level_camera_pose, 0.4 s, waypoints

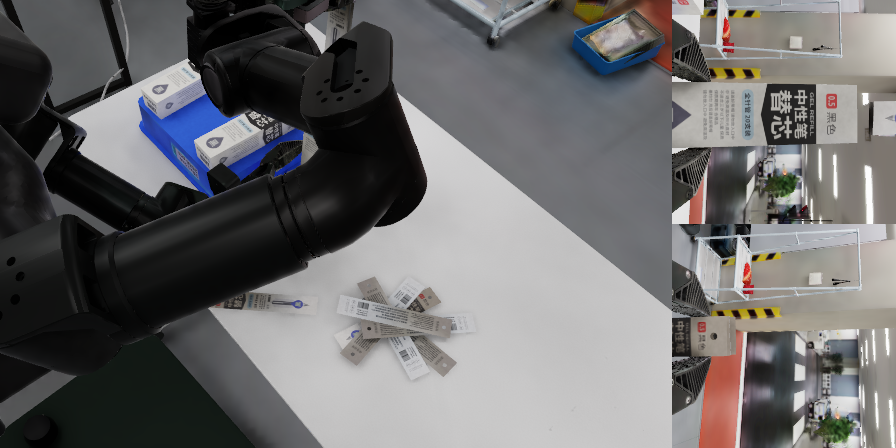R 15 598 881, 64 17 75, 76 1 -65, 34. L -23 924 840, 70 -10 71, 71 -2 -70, 55. Camera 1064, 0 80 60, 100 -1 0
R504649470564517575576501435034 L494731460570490571571498430055

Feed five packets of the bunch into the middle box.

R502663470564517575576501435022 L494731460570490571571498430048
